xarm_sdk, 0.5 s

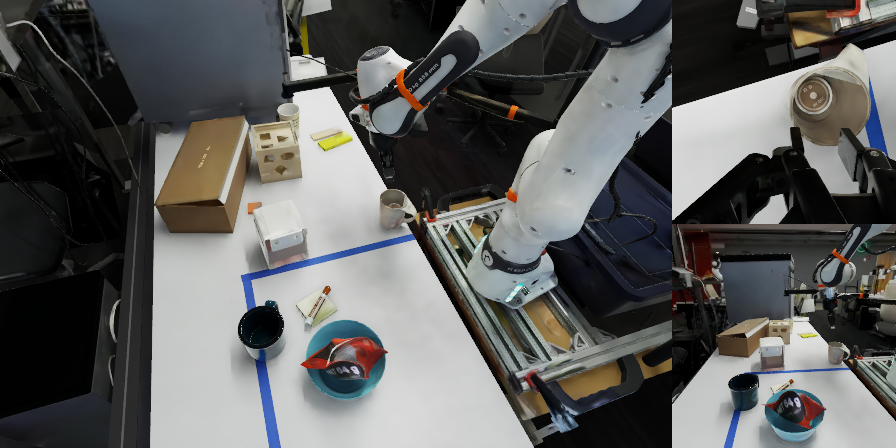R 169 -331 174, -18 9 -98, 29 96 4, 33. Camera 529 366 871, -18 -62 -76, -96 28 0
arm.set_servo_cartesian([168.9, -331.1, 174.4, 177.8, -11.7, 163.7])
arm.set_gripper_position(315)

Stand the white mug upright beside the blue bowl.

arm.set_servo_cartesian([159.5, -343.6, 167.4, 179.6, -13.0, 163.7])
arm.set_gripper_position(320)
